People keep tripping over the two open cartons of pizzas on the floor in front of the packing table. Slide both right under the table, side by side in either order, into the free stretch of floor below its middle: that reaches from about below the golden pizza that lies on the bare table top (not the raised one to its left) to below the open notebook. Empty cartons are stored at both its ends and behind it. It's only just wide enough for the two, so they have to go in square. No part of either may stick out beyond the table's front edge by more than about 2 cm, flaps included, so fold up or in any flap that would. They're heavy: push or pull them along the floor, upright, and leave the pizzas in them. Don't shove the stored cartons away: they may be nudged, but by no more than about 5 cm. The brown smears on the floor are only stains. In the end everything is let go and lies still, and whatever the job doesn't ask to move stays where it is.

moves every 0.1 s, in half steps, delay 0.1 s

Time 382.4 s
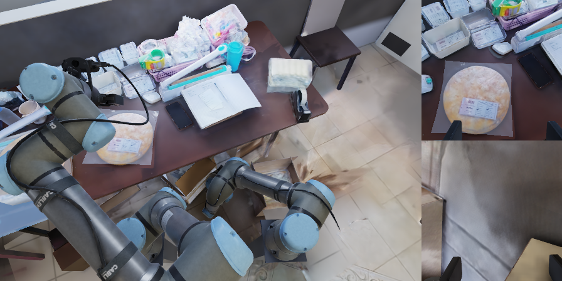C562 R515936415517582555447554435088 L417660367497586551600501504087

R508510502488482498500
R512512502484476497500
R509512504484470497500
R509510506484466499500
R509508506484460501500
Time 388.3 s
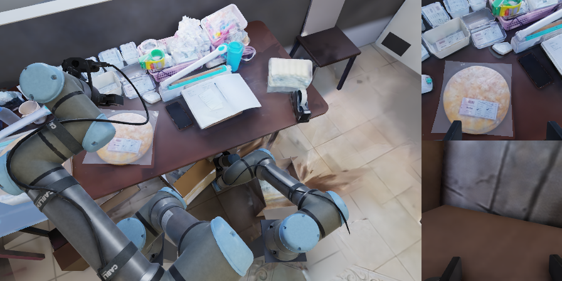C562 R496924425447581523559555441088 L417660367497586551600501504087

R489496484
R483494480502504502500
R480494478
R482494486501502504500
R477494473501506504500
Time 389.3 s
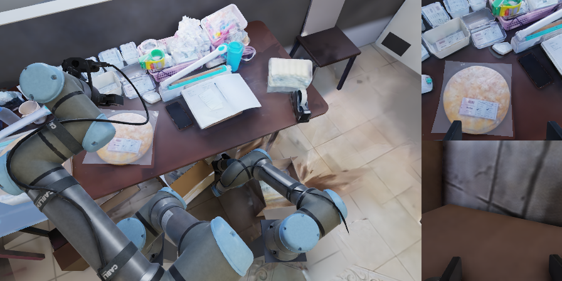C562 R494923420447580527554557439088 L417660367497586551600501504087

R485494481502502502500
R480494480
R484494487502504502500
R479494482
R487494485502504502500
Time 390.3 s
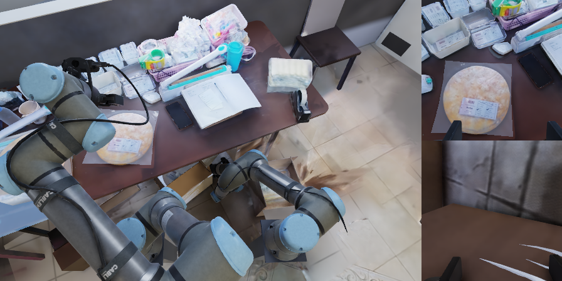C562 R491922415447578532550560437088 L417660367497586551600501504087

R487496481500502502500
R485496483
R485498483502502502500
R485496485
R485496485502502502500
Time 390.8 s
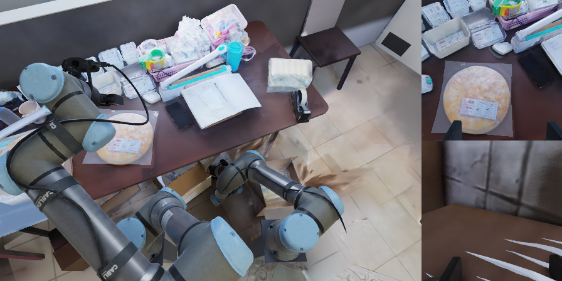C562 R490922412448578535548560436088 L417660367497586551600501504087

R485494483
R485494485500504502500
R485494485
R484494487
R485494485500502502500
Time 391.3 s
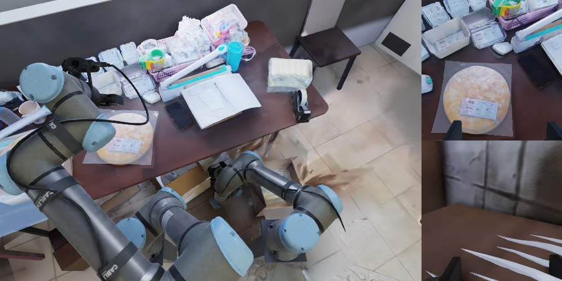C562 R489922410448578536546561435088 L417660367497586551600501504087

R477492481
R483492484
R484492487500502502500
R484492487
R484492489502504502500
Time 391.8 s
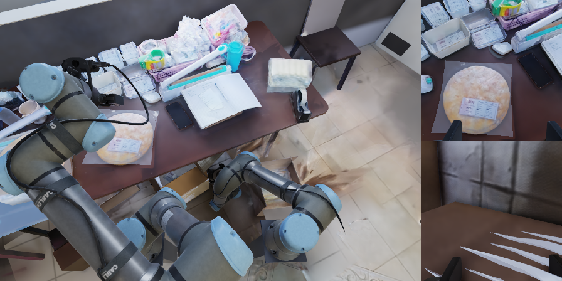C562 R488921406449578537544561434088 L417660367497586551600501504087

R482490486
R482490486500502502500
R484492487
R485494493
R483494493502500502500
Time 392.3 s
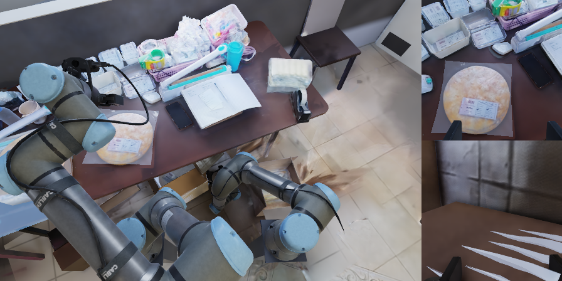C562 R486921404450578539542561433088 L417660367497586551600501504087

R483492493502502502500
R483492491
R488492489
R487492491500500500500
R485494491
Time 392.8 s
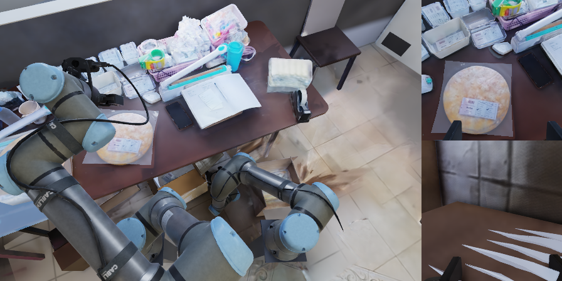C562 R485921402451577540541561432087 L417660367497586551600501504087

R485496495
R488496498500500502500
R492494498
R490492498
R488494500
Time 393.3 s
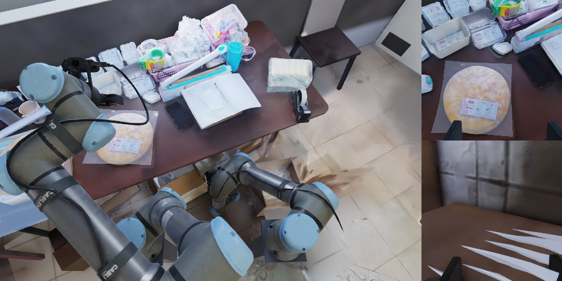C562 R486921401452578540541561432088 L417660367497586551600501504087

R493494503
R495496505
R497496506
R496498507
R501498506
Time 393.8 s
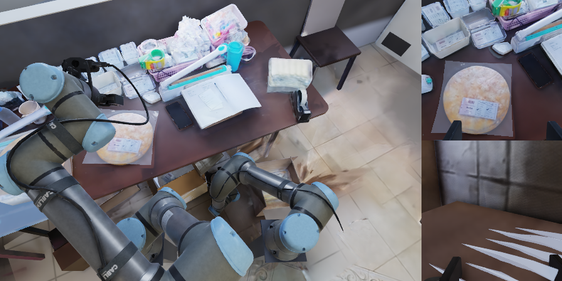C562 R485920401451577540541561432088 L417660367497586551600501504087

R503500505
R506502503
R504502503
R502502502
R500504502
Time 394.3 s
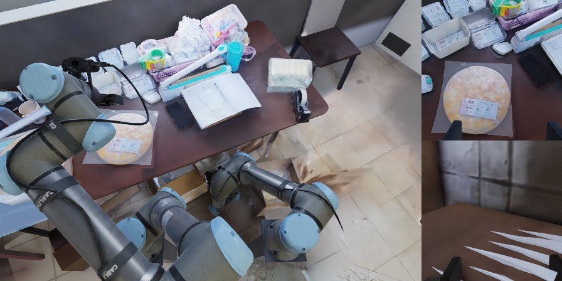C562 R485920402451577540540561432088 L417660367497586551600501504087

R500504502
R500504502
R500500500
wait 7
R496506509
R492514519496500499500
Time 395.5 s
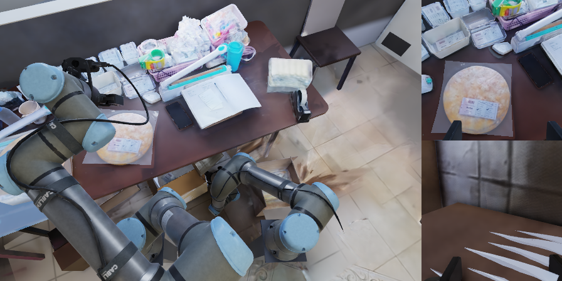C562 R485921403451577540541561432088 L417660367497586551600501504087

R492518521
R497522518494502497500
R496522520
R496520520496502497500
R496522520496500497500
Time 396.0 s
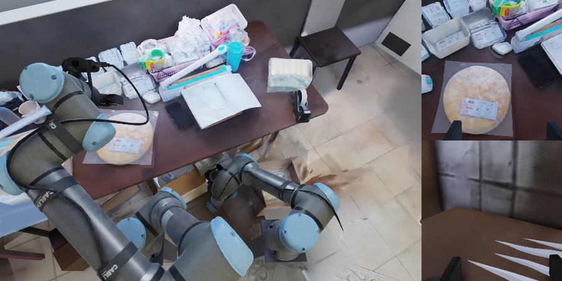C562 R483924408452579538541559430088 L417660367497586551600501504087

R494524519494500497500
R495522517
R494518511
R493514505496502499500
R492510500
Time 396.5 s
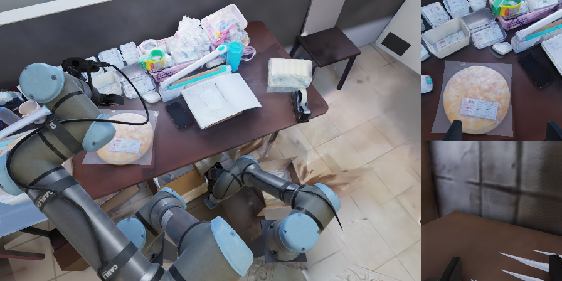C562 R481928412453580537541557429088 L417660367497586551600501504087

R495504495
R493500493
R493498493
R491496496502502500500
R491494496
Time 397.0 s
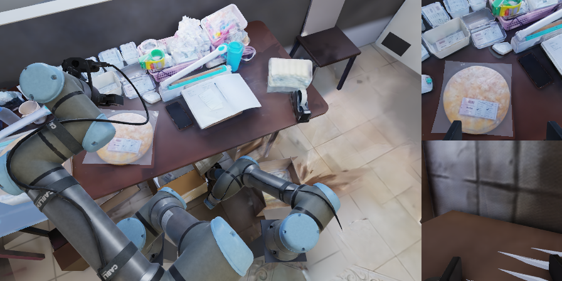C562 R480928411454581536541556428088 L417660367497586551600501504087

R487494495
R485494491500502502500
R483494491
R482494488
R482496490
